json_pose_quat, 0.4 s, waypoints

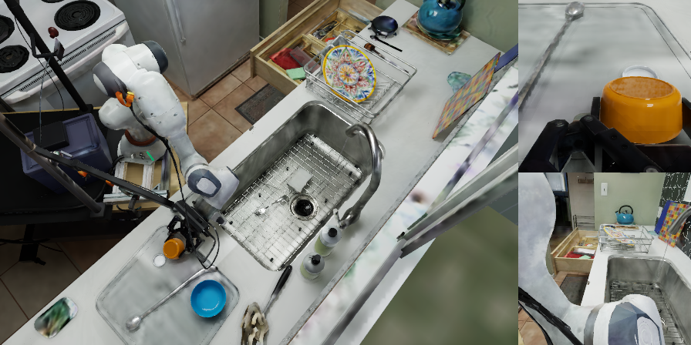R 159 -538 27, -66 -61 -44, -68 73 0, 72. Camera 434 -866 1230, 3 45 -89, 100 -7 0
{"arm": {"position": [0.159, -0.538, 0.027], "rotation": [0.492, 0.309, -0.791, 0.194], "gripper": 0.072}}

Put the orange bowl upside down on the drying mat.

{"arm": {"position": [0.160, -0.549, 0.020], "rotation": [0.502, 0.311, -0.783, 0.197], "gripper": 0.088}}
